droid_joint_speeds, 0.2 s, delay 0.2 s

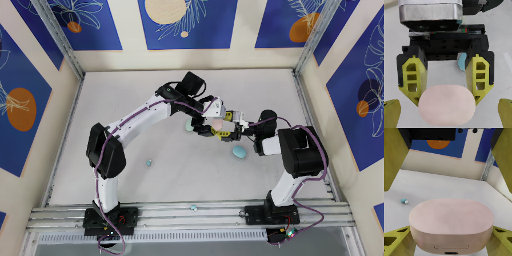R joints 6 100 30 69 -74 -13, 310 -111 167, 17 98 0, 96 -17 21, 58. L joints -43 112 103 -46 33 54, 300 -99 214, -1 -73 -69, -96 20 -19, 84. Camera -179 -9 961, 52 0 -86, -2 -100 -1

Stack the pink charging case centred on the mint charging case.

[0.00, 0.00, 0.00, 0.00, 0.00, 0.00, 0.81, 0.00, 0.05, 0.01, 0.03, -0.03, 0.03, 0.08]
